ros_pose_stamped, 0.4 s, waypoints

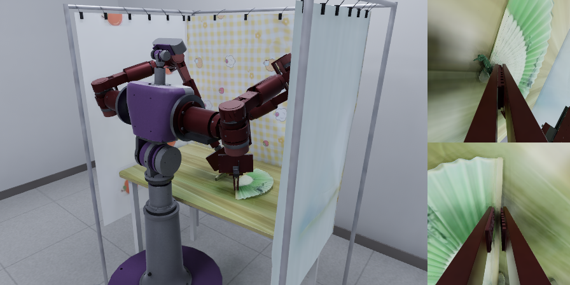R 286 -185 24, -17 -19 -97, -64 77 -3, 7. L 384 -114 32, 20 -57 -80, 28 -74 60, 0. Camera -810 -966 741, 72 60 -34, 64 -77 0
right_pose: {position: {x: 0.2864, y: -0.1849, z: 0.0242}, orientation: {x: 0.334, y: -0.934, z: 0.059, w: 0.114}}
right_gripper: {position: 0.0073}
left_pose: {position: {x: 0.3839, y: -0.1136, z: 0.0317}, orientation: {x: 0.932, y: 0.170, z: 0.050, w: 0.315}}
left_gripper: {position: 0.0000}

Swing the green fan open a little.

right_pose: {position: {x: 0.3010, y: -0.2000, z: 0.0241}, orientation: {x: 0.422, y: -0.897, z: 0.075, w: 0.106}}
right_gripper: {position: 0.0023}
left_pose: {position: {x: 0.3839, y: -0.1135, z: 0.0316}, orientation: {x: 0.933, y: 0.169, z: 0.050, w: 0.315}}
